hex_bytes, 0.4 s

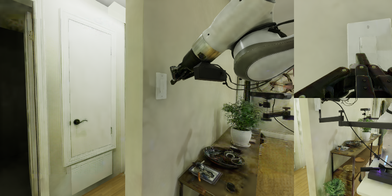R 117 -44 546, -39 50 77, -90 -1 -45, 0. Camera 531, 0 5 100, 100 -1 0

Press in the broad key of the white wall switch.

7A48658AF7F7801805FFD
